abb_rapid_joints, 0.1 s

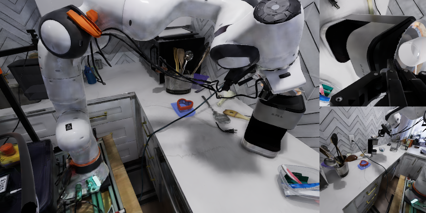R joints -2 6 -34 -99 44 129 22, 643 -320 299, 65 13 -74, 73 16 67, 4. Camera 81 -556 572, 38 73 -57, 88 -47 -2
MoveAbsJ [-2.4,6.3,-33.8,-99.1,43.8,128.9,22.1], vmax, fine, tool0;
g_MoveTo 3.8;

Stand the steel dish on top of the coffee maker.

MoveAbsJ [-3.5,11.2,-33.8,-94.8,47.0,127.8,21.4], vmax, fine, tool0;
g_MoveTo 0.0;
